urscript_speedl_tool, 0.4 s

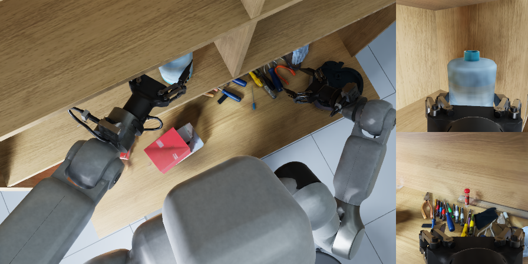R 312 1115 364, -60 60 54, 67 1 74, 89. L -50 703 285, 48 19 86, 87 0 -49, 79. Camera 1326, 0 99 16, 100 0 0

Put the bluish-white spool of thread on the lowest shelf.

speedl(in_tool([0.000, 0.000, 0.000, 0.00, 0.00, 0.00]), a=5) # right
rq_move(0) # right
speedl(in_tool([-0.004, 0.001, 0.003, 0.00, 0.01, 0.00]), a=5) # left
rq_move(85) # left
